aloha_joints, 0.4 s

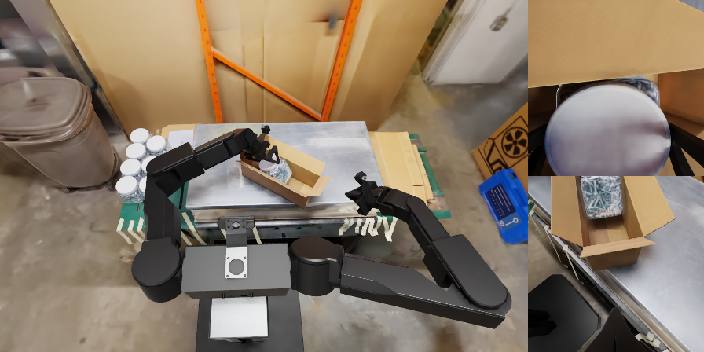R joints -48 114 61 -117 -87 38 22, 264 -374 367, 51 53 -67, 72 -70 0, 0. L joints 76 -10 -75 80 109 32 -65, 470 -112 286, -12 -59 -80, -47 -68 56, 91. Camera -185 -48 1254, 52 -3 -86, -4 -100 2
[1.331, -0.177, -1.309, 1.395, 1.903, 0.558, -1.141, 0.91, -0.837, 1.987, 1.057, -2.050, -1.523, 0.660, 0.380, 0.00]

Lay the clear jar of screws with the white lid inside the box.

[1.330, -0.179, -1.309, 1.398, 1.901, 0.554, -1.138, 1.00, -0.837, 1.987, 1.057, -2.050, -1.523, 0.660, 0.380, 0.00]
